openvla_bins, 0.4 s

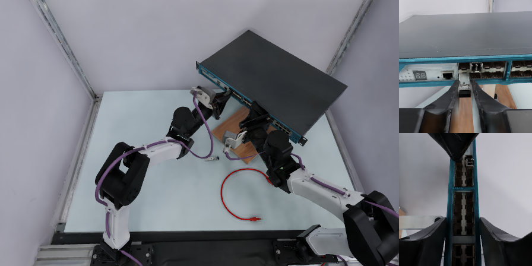R 176 -79 814, -40 -78 49, 0 -53 -85, 42. L 92 -133 855, 69 -72 9, 69 62 -37, 13. Camera 925, -3 -56 -83

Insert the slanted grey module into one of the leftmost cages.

128 128 128 128 128 128 103 128 128 128 128 128 128 117
